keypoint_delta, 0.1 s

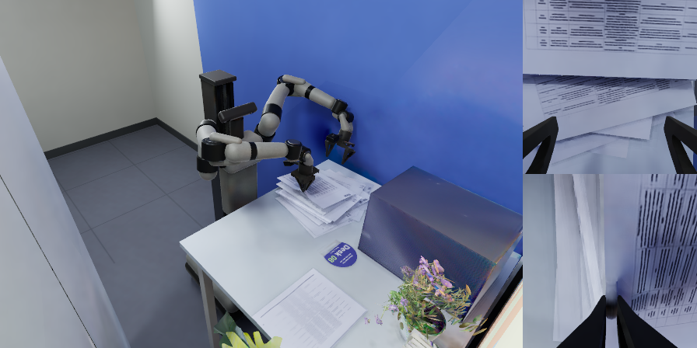R 177 835 1111, 1 100 2, 77 -2 64, 8. L 340 808 1311, -31 91 -29, -66 1 75, 87. Base. Camera 933, 0 56 83, 100 0 0

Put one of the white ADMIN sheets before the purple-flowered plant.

R495467488518500516506498504 L500500500497500504503501497
